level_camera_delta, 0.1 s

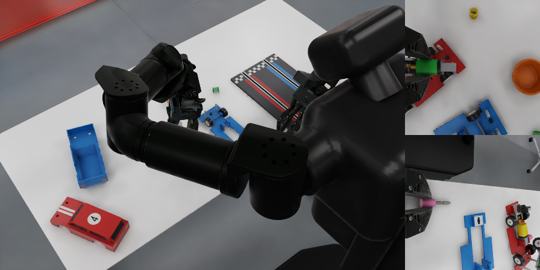R 228 1157 917, -55 73 -41, -60 0 80, 13. L -70 1085 868, -9 99 12, 98 7 19, 24. Camera 1170, -1 78 62, 100 1 0

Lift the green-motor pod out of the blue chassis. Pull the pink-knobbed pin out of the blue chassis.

R500500500500500500487 L474494497499517499488
